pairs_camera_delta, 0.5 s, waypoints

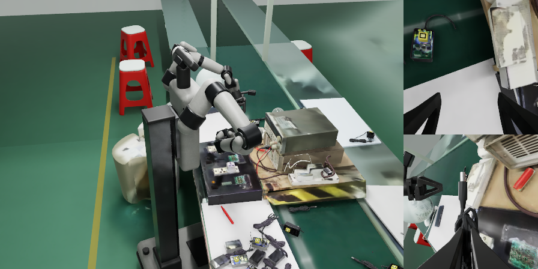R 191 4 1860, 43 -16 89, 36 93 0, 8. L 237 -127 2146, 39 89 24, -19 34 -92, 58. Base. Camera 1277, 0 -83 -56

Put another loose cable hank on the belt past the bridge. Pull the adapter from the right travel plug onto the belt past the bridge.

R: position x=+0 y=+1 z=+0 rotation rx=-0.6 ry=-0.3 rz=+0.6 grip=-8 | L: position x=-37 y=+4 z=-56 rotation rx=-9.8 ry=+0.6 rz=-7.7 grip=+1
